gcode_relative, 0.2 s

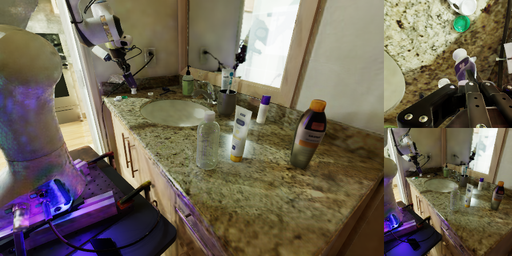R 493 463 133, 32 19 -93, 6 97 22, 4. Camera -17 -506 327, 66 61 -45, 68 -73 2

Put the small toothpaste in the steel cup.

G91 G1 X0.3 Y-0.1 Z2.9 A0.0 B0.0 C0.0 S0.0
